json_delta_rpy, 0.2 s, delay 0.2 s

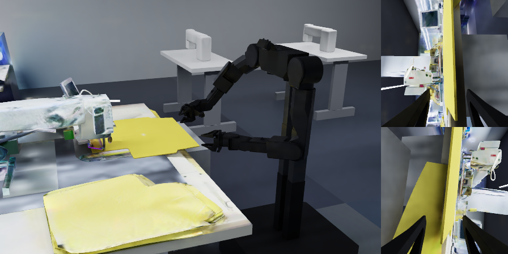R 443 -532 8, 85 49 -21, 19 10 98, 50. L 451 -146 14, 81 -59 -5, -5 2 -100, 49. Base. Camera 1184 1704 811, -32 -88 -34, -94 34 0

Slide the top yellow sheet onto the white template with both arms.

{"right": {"position": {"x": -4.6, "y": 0.2, "z": -1.4}, "rotation": {"roll": 0.0, "pitch": 0.2, "yaw": 0.0}}, "left": {"position": {"x": -9.4, "y": -1.4, "z": -3.4}, "rotation": {"roll": 0.7, "pitch": 0.0, "yaw": -0.2}, "grip": 0.50}}
